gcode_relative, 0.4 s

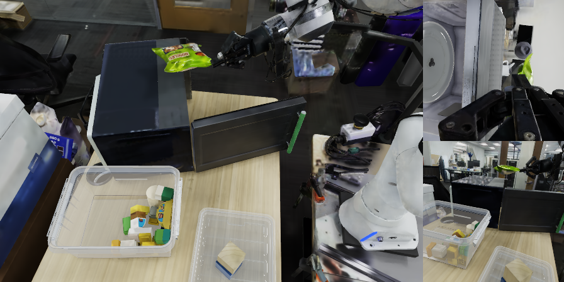R 510 -253 337, 82 51 -26, 21 15 96, 3. Camera 396 413 849, 11 -59 -80, -98 -18 0

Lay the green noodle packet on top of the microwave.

G91 G1 X60.9 Y27.2 Z-8.1 A0.2 B-0.6 C-0.2 S0.0
